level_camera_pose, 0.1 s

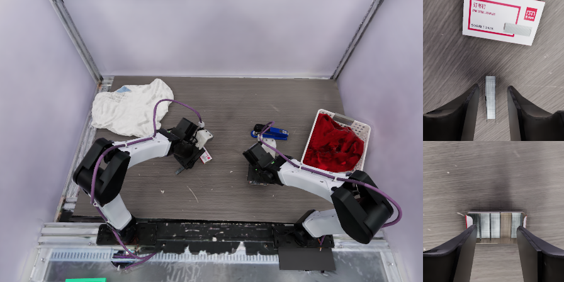R 176 919 380, 6 87 49, 99 -1 -11, 49. L -98 921 443, 30 92 25, 65 -1 -76, 32. Camera 948, -1 86 50, 100 1 0
R544730345506587549599499489049 L475730361530592525565499424032

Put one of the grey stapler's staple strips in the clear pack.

R544730345506587549599499490051 L476732362531591526565500424032
